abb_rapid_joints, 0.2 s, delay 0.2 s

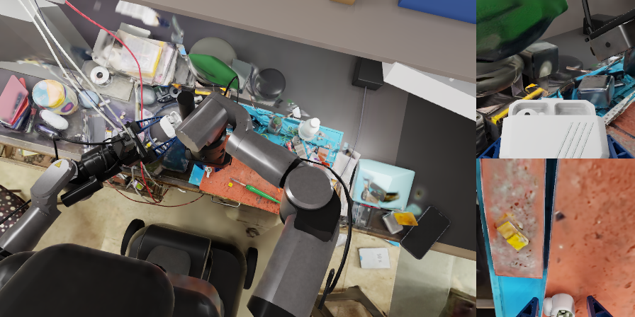R joints -75 -31 79 -80 -86 81 -28, 292 -44 17, -27 0 -96, 5 -100 -1, 31. L joints 9 27 -18 -97 -48 -31 28, 368 88 71, 71 -70 -9, -70 -71 0, 61. Camera 233 -138 942, 12 2 -99, 24 -97 1
T_ROB_R: MoveAbsJ [-74.7,-30.8,79.2,-79.5,-86.1,80.6,-27.6], vmax, fine, tool0;
T_ROB_R: g_MoveTo 31.0;
T_ROB_L: MoveAbsJ [9.3,27.1,-18.3,-96.9,-47.9,-30.7,27.6], vmax, fine, tool0;
T_ROB_L: g_MoveTo 60.8;

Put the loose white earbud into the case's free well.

T_ROB_R: MoveAbsJ [-74.7,-30.7,79.5,-79.8,-85.7,80.6,-26.9], vmax, fine, tool0;
T_ROB_R: g_MoveTo 0.0;
T_ROB_L: g_MoveTo 19.3;
